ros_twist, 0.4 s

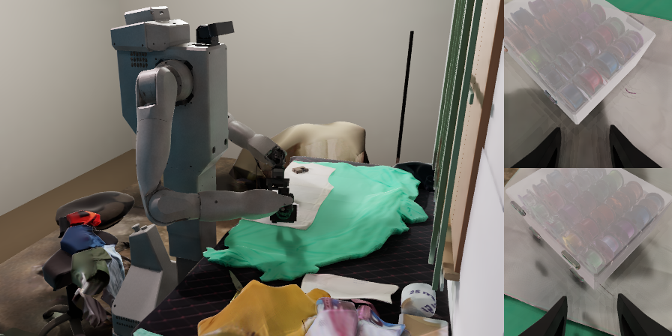R 401 7 36, -25 72 -65, 95 31 -2, 40. L 324 182 34, 21 -73 -65, -96 -29 3, 40. Camera 885 -1651 879, -33 88 -34, 94 35 0

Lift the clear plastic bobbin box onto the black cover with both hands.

right_twist: {linear: {x: -0.025, y: 0.052, z: -0.019}, angular: {x: 0.00, y: 0.00, z: 0.00}}
right_gripper: {position: 0.040}
left_twist: {linear: {x: 0.016, y: -0.054, z: -0.010}, angular: {x: 0.00, y: 0.00, z: 0.00}}
left_gripper: {position: 0.040}
